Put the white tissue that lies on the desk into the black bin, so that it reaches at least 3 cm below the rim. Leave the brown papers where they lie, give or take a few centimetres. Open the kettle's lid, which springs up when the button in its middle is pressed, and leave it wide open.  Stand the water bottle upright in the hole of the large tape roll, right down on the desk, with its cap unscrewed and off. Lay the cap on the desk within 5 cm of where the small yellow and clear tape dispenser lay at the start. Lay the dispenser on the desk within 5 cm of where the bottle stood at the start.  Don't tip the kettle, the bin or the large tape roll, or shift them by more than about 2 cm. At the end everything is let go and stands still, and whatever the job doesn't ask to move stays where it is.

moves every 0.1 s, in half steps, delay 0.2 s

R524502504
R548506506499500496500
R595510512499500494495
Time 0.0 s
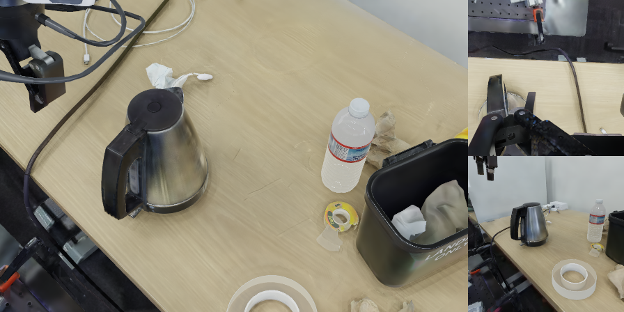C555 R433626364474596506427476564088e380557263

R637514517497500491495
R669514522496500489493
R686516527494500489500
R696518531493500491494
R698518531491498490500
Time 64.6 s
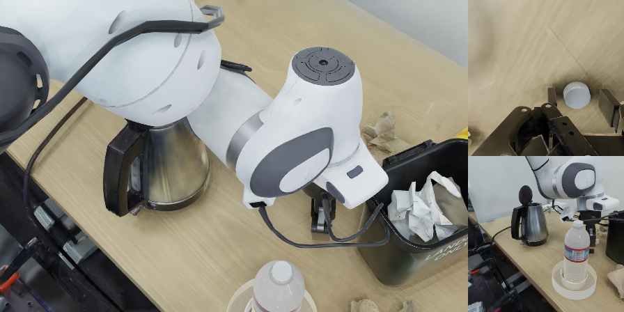C555 R536697356512599498518500598050e449558315

R498478502
R495454503
R491410505
R487376506
R483360505
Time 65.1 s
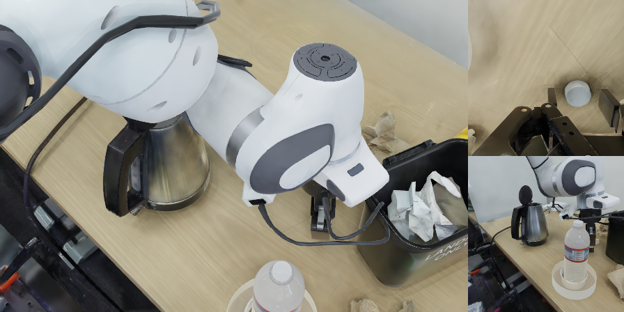C555 R536695356512599497519501598050e447557315

R481358503
R482390501
R486422500
R490462500
R496490501
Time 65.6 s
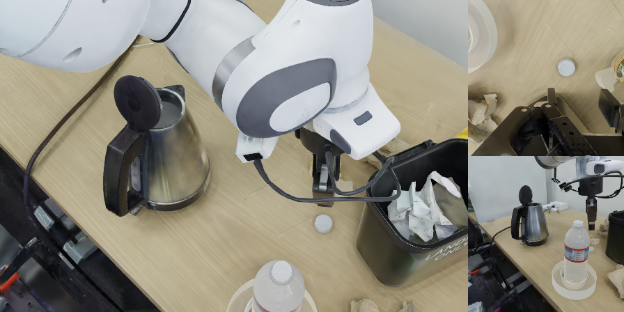C555 R534670357512599497519501598050e433550311

R498504502
R498508502
R500508502
R499508504
R502506502
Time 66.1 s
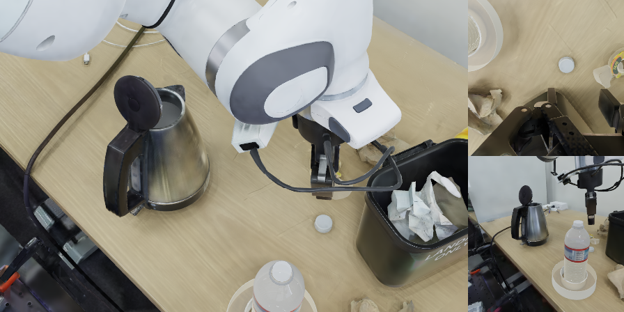C555 R533667356512599497519501598050e430548310

R504504503
R504504503
R506504503
R506504501
R506502501
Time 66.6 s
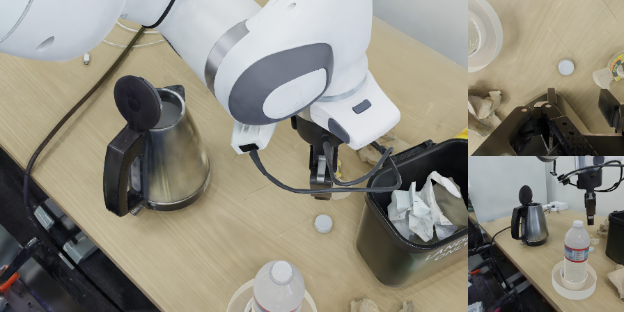C555 R532667357511599497518501598050e430548310

R506500501
R506500503
R506500503
R504500503
hold
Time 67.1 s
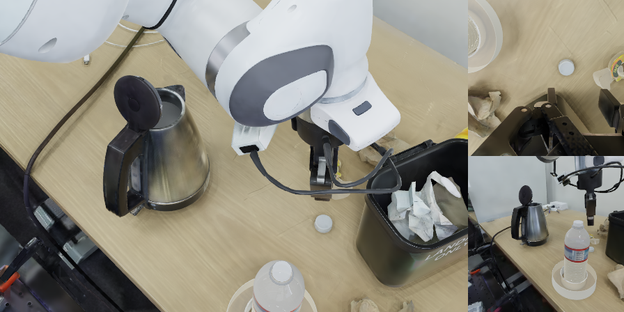C555 R532668357511599497518501598050e430549310

hold
hold
hold
hold
hold
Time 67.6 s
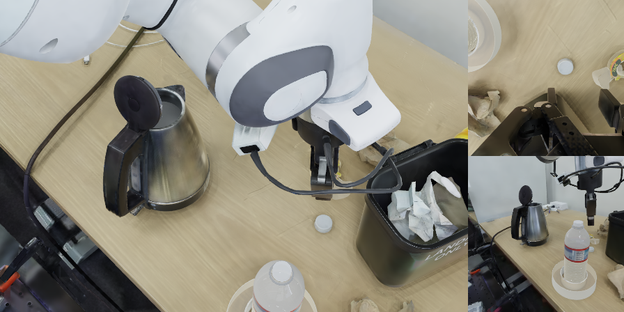C555 R532668357512599498517500598050e430549310

hold
hold
hold
hold
hold
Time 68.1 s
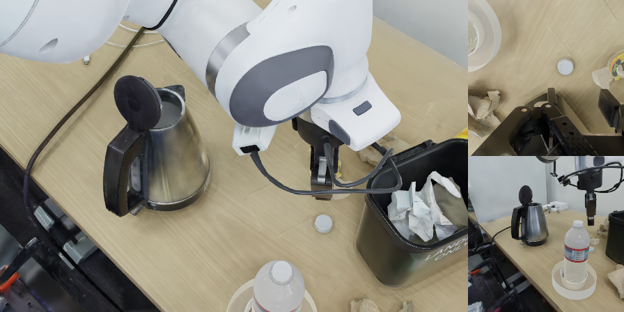C555 R532668357512599498517500598050e430549310

hold
hold
hold
hold
hold
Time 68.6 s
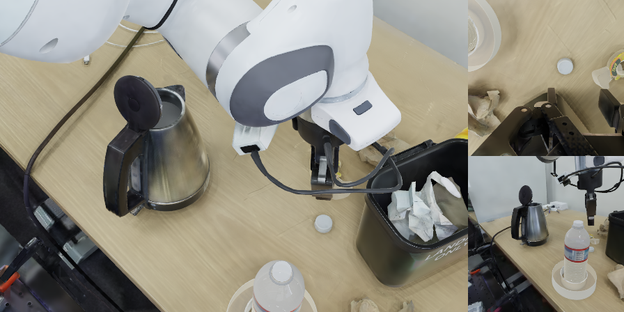C555 R533668357512599498517500598050e430549310

done
